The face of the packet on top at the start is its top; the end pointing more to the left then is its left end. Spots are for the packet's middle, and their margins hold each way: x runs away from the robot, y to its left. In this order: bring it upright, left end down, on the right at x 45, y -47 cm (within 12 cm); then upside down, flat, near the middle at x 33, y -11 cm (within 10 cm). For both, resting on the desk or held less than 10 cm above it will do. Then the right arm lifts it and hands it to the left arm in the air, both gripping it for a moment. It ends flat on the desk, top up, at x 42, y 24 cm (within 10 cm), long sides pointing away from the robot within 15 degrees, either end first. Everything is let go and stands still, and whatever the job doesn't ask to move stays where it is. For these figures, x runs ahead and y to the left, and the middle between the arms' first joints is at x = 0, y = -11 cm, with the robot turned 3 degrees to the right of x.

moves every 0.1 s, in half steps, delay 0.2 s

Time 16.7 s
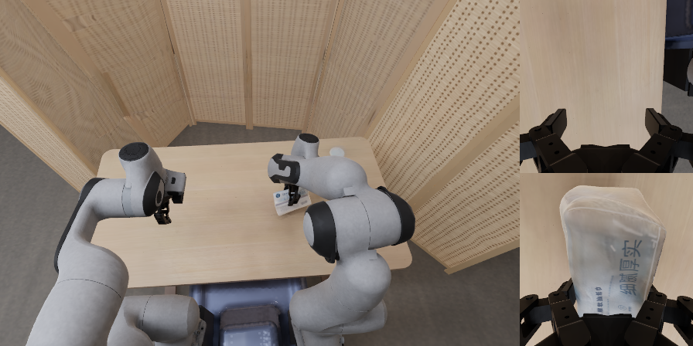C558 R529770386489598482517484403063e548636304 L424721351500600501500501400085e427639232

R533476517492522453490
R533480519492522451490
R532488523492522451490
R532496525492522451490
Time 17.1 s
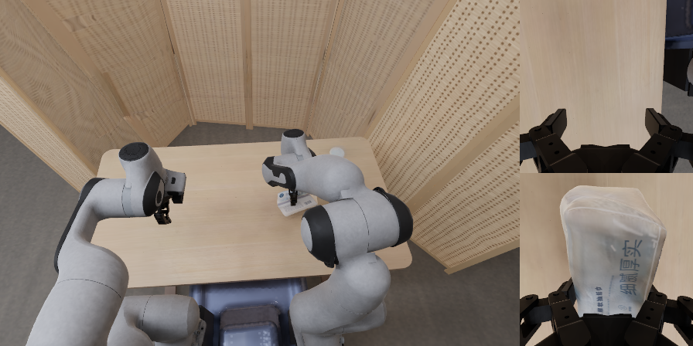C558 R534765384509597477498477403063e547636302 L424721351500600501500501400085e427639232

R534508529490524451490
R534516531490524451490
R536522533488524451490
R535526535488522451490
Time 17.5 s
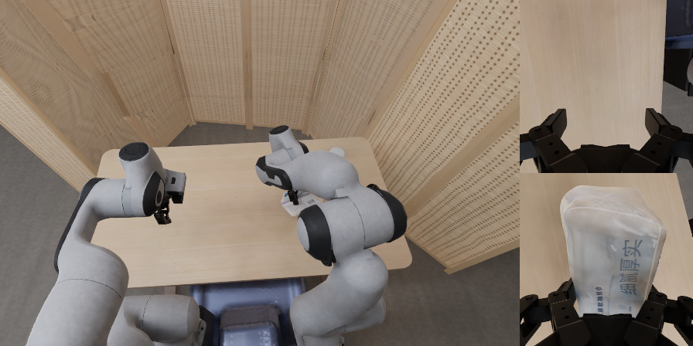C558 R538762383529591470479475405064e545637305 L424721351500600501500501400085e427639232

R535528535488522451490
R535530535488522451490
R536534533488522451490
R538536533490522449490
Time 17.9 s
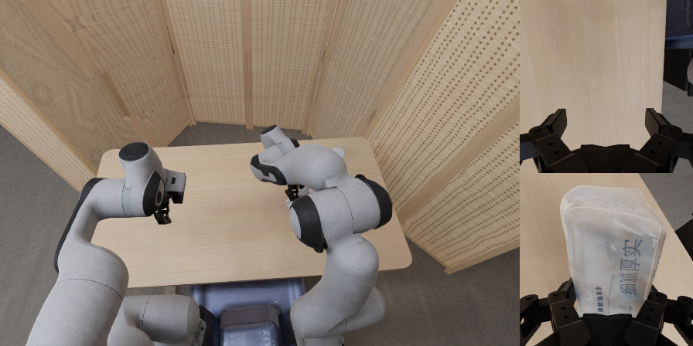C558 R543762383544580460460477411064e541642313 L424721351500600501500501400085e427639232

R540540531490522449490
R540542531488522449490
R538546531488520453490
R532546531489516459490
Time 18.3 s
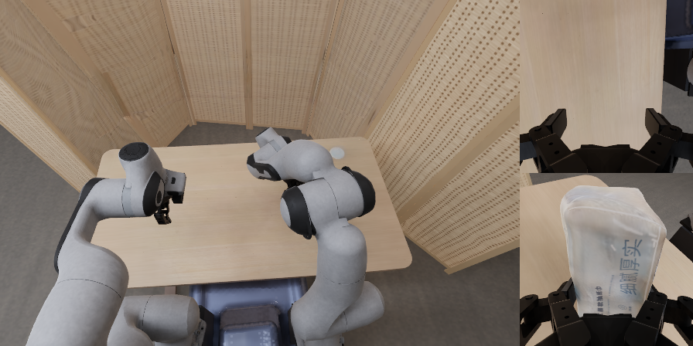C558 R549765383555566449444485419064e537649323 L424721351500600501500501400085e427639232

R528544530491512465490
R522536530492508473490
R518530527494504477490
R516528527495502482490
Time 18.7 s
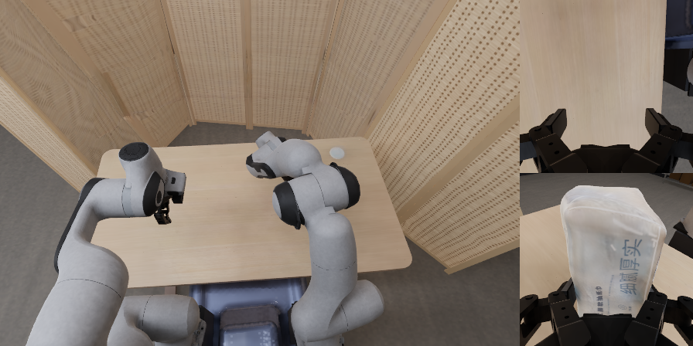C558 R553769383560553440433492426064e534659332 L424721351500600501500501400085e427639232

R514526523495502482490
R514528521495502484490
R514528521495502484490
R512526521495500488490
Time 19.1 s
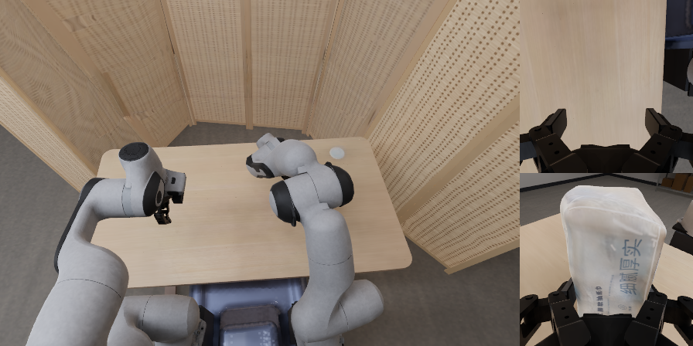C558 R555771383561547437429497429064e532664336 L424721351500600501500501400085e427639232

R510524521495498492490
R506520521496496494490
R506516521496496496490
R507514519496496496490
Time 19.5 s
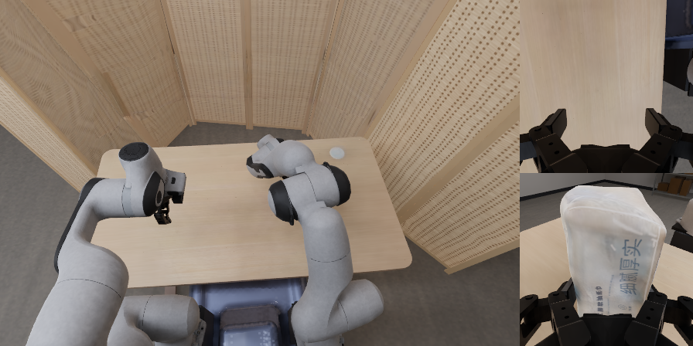C558 R556773384562544435428499431064e531667338 L424721351500600501500501400085e427639232

R507514519496496496490
R507516517496496496490
R503514512
R501508508
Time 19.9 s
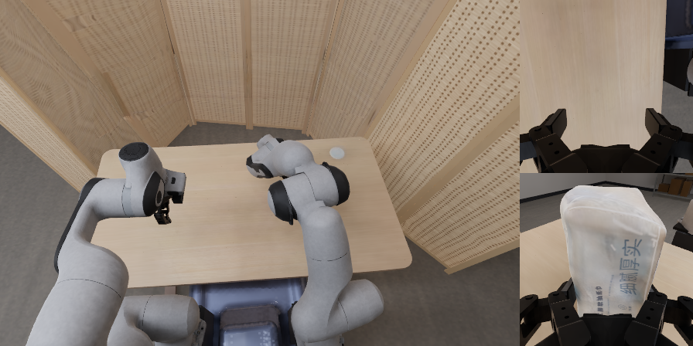C558 R556773385563543435428500430064e531668338 L424721351500600501500501400085e427639232

R502502504
R500496502
R500492500
R500492498
